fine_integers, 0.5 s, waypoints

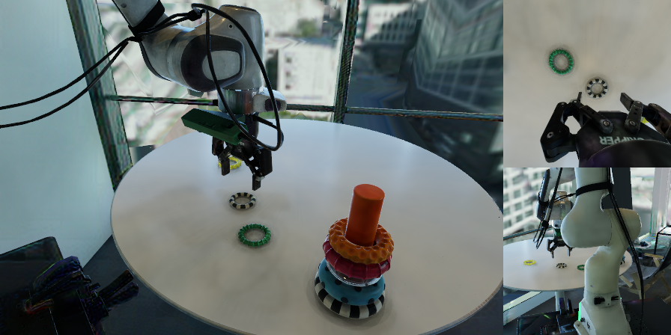R 554 58 56, -1 2 -100, -17 98 2, 88. Camera 191 -426 417, 56 68 -47, 77 -63 0
55445,5826,5619,2729,-31224,-319,8780

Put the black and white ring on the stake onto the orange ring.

56002,5932,4816,2462,-31276,-26,8780
